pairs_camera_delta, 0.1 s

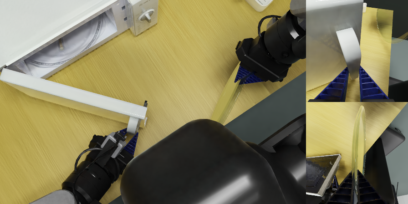R 206 -53 911, -33 32 89, 85 52 13, 8. L -53 78 979, 51 -59 62, 80 59 -9, 23. Camera 1116, 0 -17 -99

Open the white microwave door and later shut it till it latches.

R: position x=-1 y=+7 z=-3 rotation rx=-2.7 ry=+3.1 rz=+4.1 grip=-8 | L: position x=-3 y=+6 z=-2 rotation rx=+0.2 ry=+0.6 rz=+1.1 grip=-23
